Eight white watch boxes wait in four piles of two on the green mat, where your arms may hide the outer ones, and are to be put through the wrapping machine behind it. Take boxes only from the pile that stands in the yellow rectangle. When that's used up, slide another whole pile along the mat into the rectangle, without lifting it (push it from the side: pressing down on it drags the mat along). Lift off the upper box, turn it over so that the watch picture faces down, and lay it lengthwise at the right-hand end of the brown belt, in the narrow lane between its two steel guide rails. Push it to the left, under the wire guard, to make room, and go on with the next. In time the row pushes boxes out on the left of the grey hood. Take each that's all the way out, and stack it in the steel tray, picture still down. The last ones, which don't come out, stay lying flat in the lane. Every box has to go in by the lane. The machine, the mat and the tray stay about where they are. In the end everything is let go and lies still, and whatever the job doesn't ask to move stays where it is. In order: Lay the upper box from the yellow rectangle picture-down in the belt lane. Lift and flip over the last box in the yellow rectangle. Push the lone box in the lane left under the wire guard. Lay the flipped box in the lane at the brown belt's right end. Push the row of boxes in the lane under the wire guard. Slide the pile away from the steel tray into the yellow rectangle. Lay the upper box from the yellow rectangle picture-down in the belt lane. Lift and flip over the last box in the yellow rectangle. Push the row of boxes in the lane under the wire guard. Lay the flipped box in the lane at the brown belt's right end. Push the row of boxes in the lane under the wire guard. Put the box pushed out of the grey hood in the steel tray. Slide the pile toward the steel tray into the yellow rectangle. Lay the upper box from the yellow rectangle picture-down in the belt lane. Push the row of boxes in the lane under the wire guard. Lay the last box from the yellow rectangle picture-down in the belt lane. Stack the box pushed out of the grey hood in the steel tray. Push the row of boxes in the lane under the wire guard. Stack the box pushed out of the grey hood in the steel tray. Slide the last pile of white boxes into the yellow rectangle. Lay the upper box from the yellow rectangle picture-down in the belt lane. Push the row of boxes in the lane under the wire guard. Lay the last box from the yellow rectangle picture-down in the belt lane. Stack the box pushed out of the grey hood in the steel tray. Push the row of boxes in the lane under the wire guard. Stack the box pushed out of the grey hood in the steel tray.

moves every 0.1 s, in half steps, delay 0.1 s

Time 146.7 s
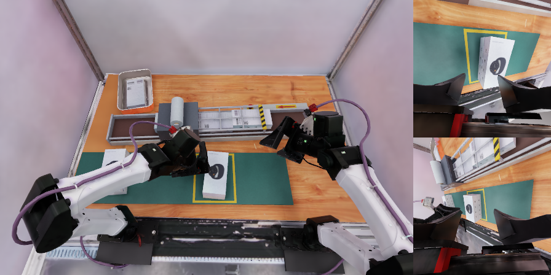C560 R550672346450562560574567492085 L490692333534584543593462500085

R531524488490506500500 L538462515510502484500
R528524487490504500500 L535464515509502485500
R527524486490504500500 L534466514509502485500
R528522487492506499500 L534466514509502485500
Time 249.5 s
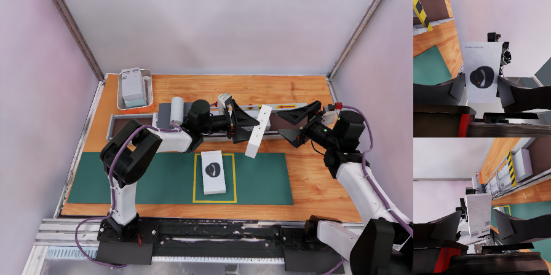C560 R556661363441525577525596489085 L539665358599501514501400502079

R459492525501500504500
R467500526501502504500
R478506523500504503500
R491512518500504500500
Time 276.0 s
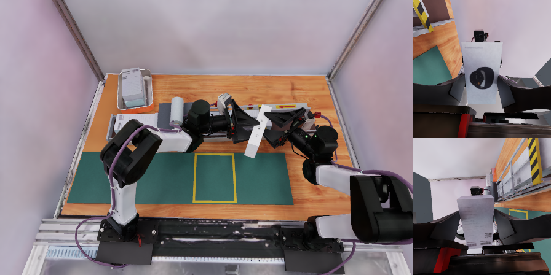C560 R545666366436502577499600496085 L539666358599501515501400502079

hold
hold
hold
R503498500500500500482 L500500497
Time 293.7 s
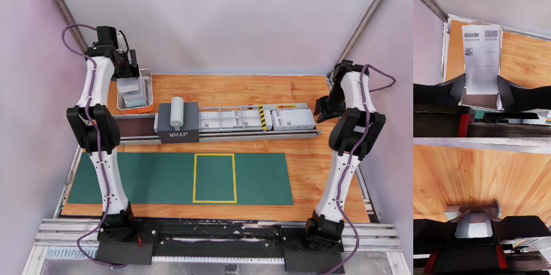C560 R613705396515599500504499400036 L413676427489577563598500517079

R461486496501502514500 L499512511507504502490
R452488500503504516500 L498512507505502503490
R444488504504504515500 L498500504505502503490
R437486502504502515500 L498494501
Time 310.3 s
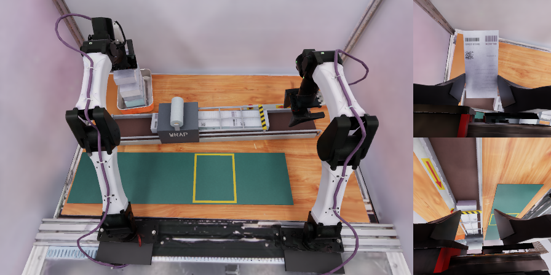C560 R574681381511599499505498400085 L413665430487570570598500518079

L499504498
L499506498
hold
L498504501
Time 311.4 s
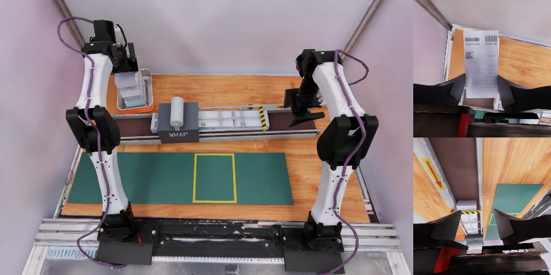C560 R574681381511599499505498400085 L413668429488573568599500517079

L502534506
L504524505
L502514506
L502504506503504500514
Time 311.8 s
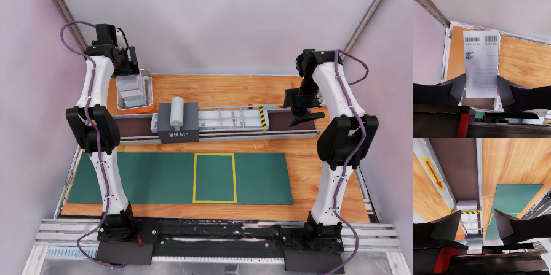C560 R574681381511599499505498400085 L413672428489574566599500517079

L502496509503504500507
L502498509503504500506
L502504506
L503492495
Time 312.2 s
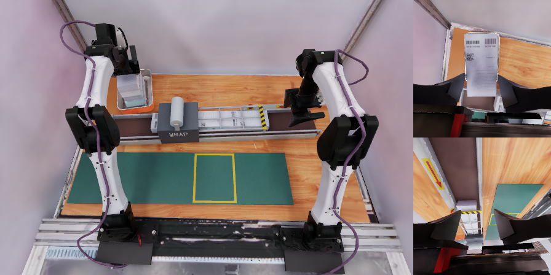C560 R574681381511599499505498400085 L413671429489573567599500517085

L506474485
L509472470494502499500
L510472456492502499500
L509466451494502499500
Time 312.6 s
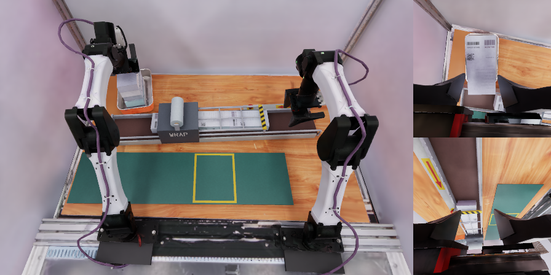C560 R574681381511599499505498400085 L414668428489572568599500516085

L508466452500502500500
L509488438
L510510430492502499500
L509520451492502499500
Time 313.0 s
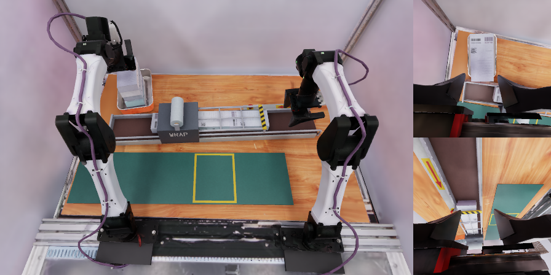C560 R574681381511599499505498400085 L414659420489570570599500516085

L509520460492502499500
L508524468492502499500
L508534462489502499500
L508530462489502499500
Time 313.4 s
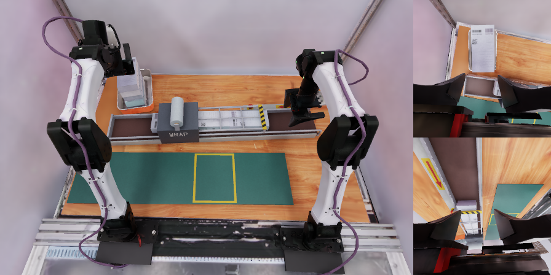C560 R574681381511599499505498400085 L415657413489571570599500516085

L509526470492502499500
L508524475493502501500
L508528478492502499500
L509530480492502499500
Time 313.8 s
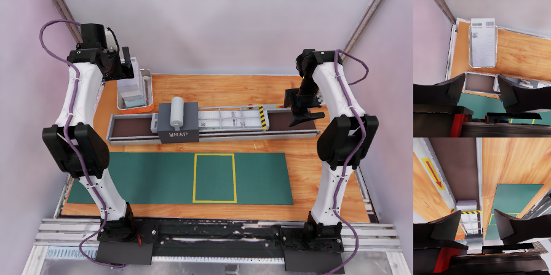C560 R574681381511599499505498400085 L416656408489571570599500516085

L509532480490502500500
L509532480490502500500
L509530485492502499500
L508530491492502499500
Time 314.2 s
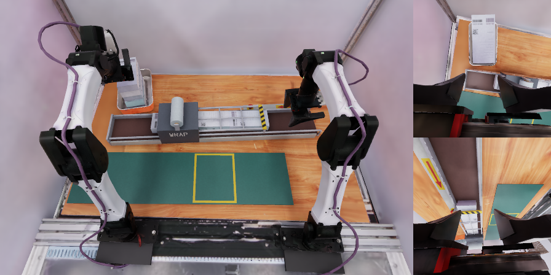C560 R574681381511599499505498400085 L416656406489571569599500516085

L507532497492502499500
L506534498492502499500
L506534498490502500500
L507534497490502500500
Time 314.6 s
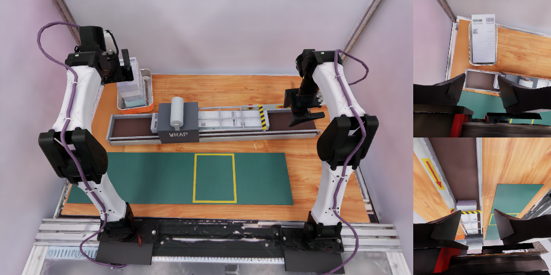C560 R574681381511599499505498400085 L416656405489571570599500516085

L506532498492502499500
L506528498492502499500
L502522499494500499500
L501514502
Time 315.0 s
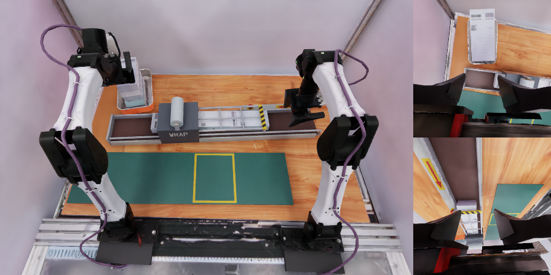C560 R574681381511599499505498400085 L417658404489572568599500516085

L500512503
L500510503
L500510503
L500508503
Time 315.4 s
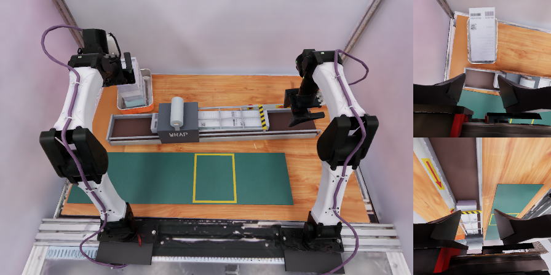C560 R574681381511599499505498400085 L417659404489573568599500516085

L500504503
hold
hold
hold
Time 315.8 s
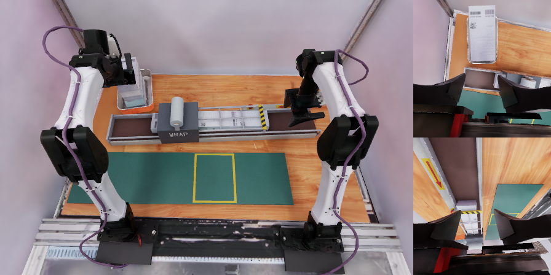C560 R574681381511599499505498400085 L417660405490574567599500516085

hold
hold
hold
hold
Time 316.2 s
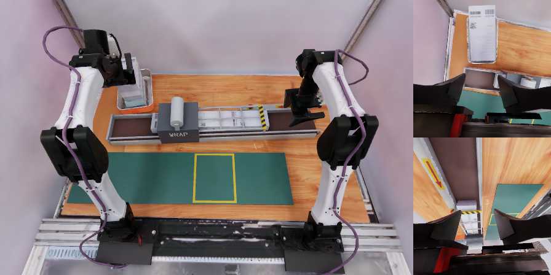C560 R574681381511599499505498400085 L417660405490574567599500516085

hold
hold
hold
hold
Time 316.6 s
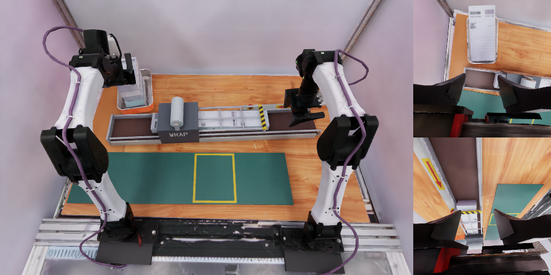C560 R574681381511599499505498400085 L417660405490574567599500516085

hold
hold
hold
hold
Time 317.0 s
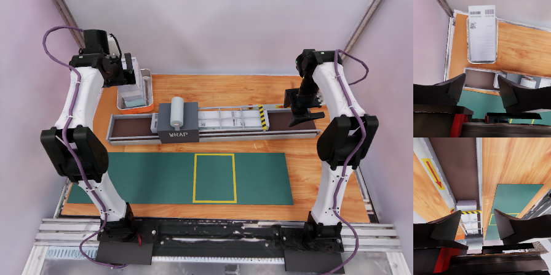C560 R574681381511599499505498400085 L417660405490574567599500516085

done
